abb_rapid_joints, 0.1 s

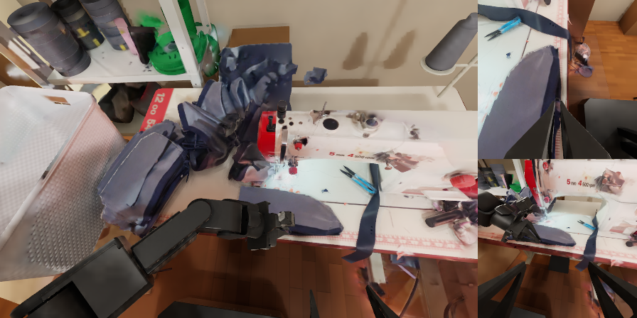R joints 26 22 -14 -114 -25 14 24, 326 -306 110, 91 18 -39, 19 -98 0, 99. L joints 42 11 -50 41 14 -45 -27, 444 -208 21, 4 -72 -69, -100 -7 1, 8. Camera 341 -175 592, 46 16 -87, 12 -99 -12
T_ROB_R: MoveAbsJ [25.8,21.9,-13.6,-113.5,-25.3,13.6,23.8], vmax, fine, tool0;
T_ROB_R: g_MoveTo 99.0;
T_ROB_L: MoveAbsJ [41.9,10.9,-49.9,40.5,13.7,-45.4,-27.0], vmax, fine, tool0;
T_ROB_L: g_MoveTo 8.4;

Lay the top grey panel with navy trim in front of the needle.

T_ROB_L: MoveAbsJ [42.7,11.6,-50.3,39.5,13.2,-45.2,-27.3], vmax, fine, tool0;
T_ROB_L: g_MoveTo 0.0;
